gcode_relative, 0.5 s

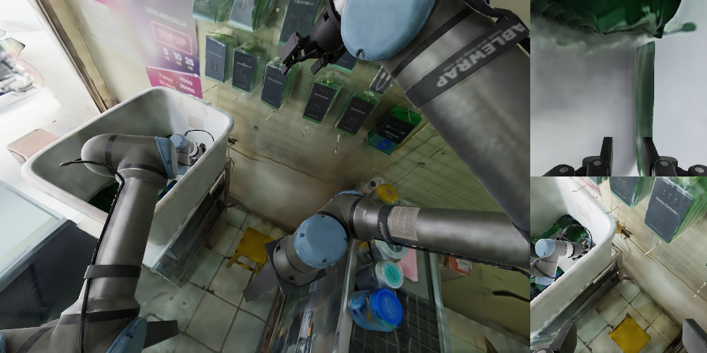R 370 -353 435, 48 3 -88, 2 -100 -2, 88. L 763 -148 -294, 36 -39 -85, 58 -61 53, 28. Camera -59 -40 663, 49 -36 -80, -37 -91 19

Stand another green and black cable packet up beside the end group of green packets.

T2 G91 G1 X6.8 Y-7.0 Z4.1 A-3.0 B-2.7 C0.3 S28.1
